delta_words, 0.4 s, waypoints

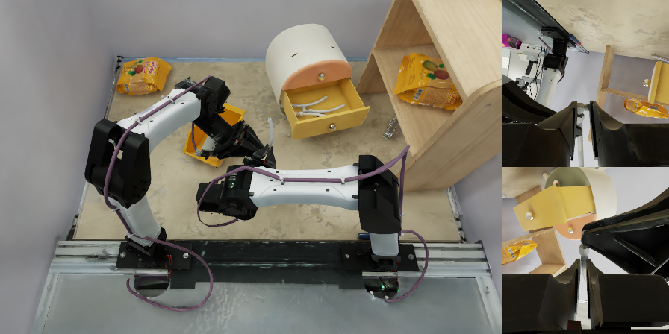R 31 661 383, 21 51 83, -90 -23 37, 7. L 13 697 399, 68 66 -33, 27 19 94, 18. Camera 879, -1 89 46, 100 1 0

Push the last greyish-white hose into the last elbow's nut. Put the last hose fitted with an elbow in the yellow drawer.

R right 2 up 7 away 1 tipaway 0 close 7 L right 1 up 4 away 1 tipaway 1 tipright 1 open 14
